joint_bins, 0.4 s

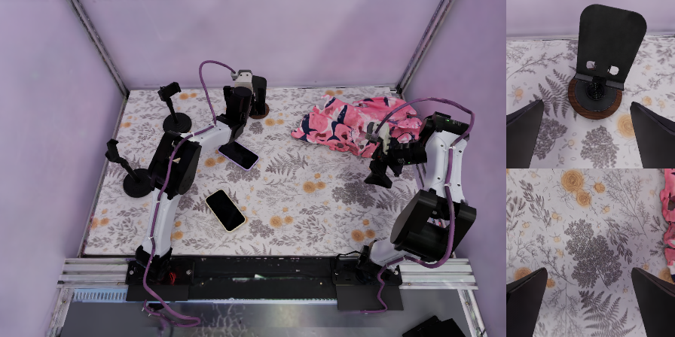R joints -25 84 75 -82 -45 -92, 259 -318 185, 28 65 -70, 92 -38 1, 86. L joints -29 130 94 16 -19 -13, 583 42 122, 94 -15 -30, -13 -99 9, 86. Camera -185 -8 955, 50 3 -87, 1 -100 -3

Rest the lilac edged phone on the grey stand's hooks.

128 128 128 128 128 128 255 126 126 147 53 107 75 254
